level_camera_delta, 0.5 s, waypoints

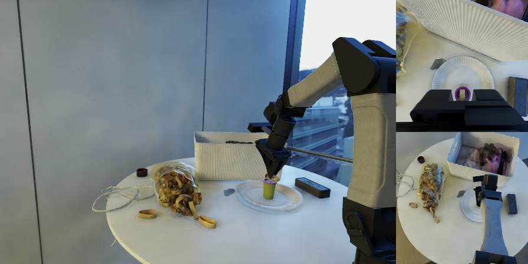R 257 248 696, -19 91 36, 89 0 46, 9. Camera 336, 0 16 99, 100 -3 0

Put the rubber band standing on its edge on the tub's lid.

R499497504502500500491
